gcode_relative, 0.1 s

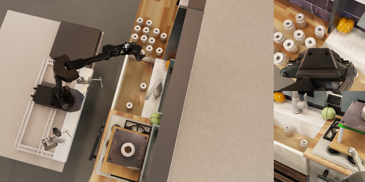R 311 312 99, 53 36 -77, 55 -83 -1, 34. Camera 399 -114 1241, -5 20 -98, 97 24 0

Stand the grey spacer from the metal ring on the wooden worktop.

G91 G1 X-1.6 Y10.6 Z-9.5 A0.1 B0.1 C1.3 S0.0
